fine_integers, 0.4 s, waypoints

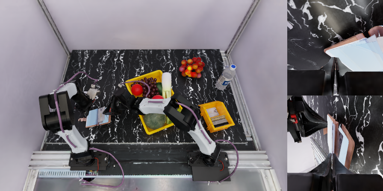R 245 240 67, 20 82 -53, 5 -55 -83, 0. L 253 360 17, 1 -18 -98, -54 -83 15, 0. Camera -172 14 963, 50 1 -86, 0 -100 -1
24499,23978,6727,-21420,625,-2519,38,25297,35962,1701,28494,-8358,825,0

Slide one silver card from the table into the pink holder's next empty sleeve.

24284,23227,5801,-21691,614,-2372,0,25322,35978,1526,28474,-8245,950,0
